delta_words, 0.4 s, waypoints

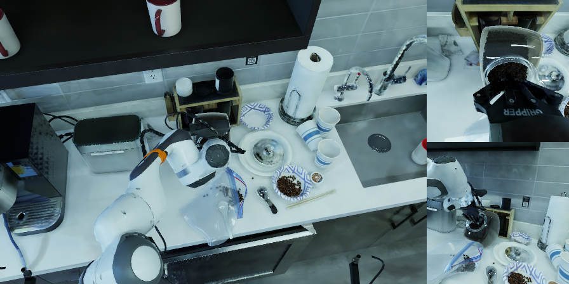R -1 1117 697, -4 81 59, 99 -3 10, 6. Camera 1251, 0 84 54, 100 0 0

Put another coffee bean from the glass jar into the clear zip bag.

R right 6 up 34 near 62 tipnear 2 ccw 21 tipleft 1 close 6
